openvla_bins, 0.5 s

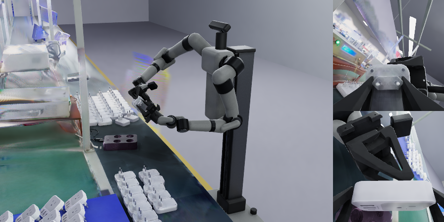R -133 -41 1884, 16 56 -81, -55 -63 -54, 89. L -135 -37 1851, -75 -60 27, 66 -72 22, 34. Camera 819, 0 -94 -34

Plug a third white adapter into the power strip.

127 130 127 128 127 126 116 128 129 128 128 128 127 0
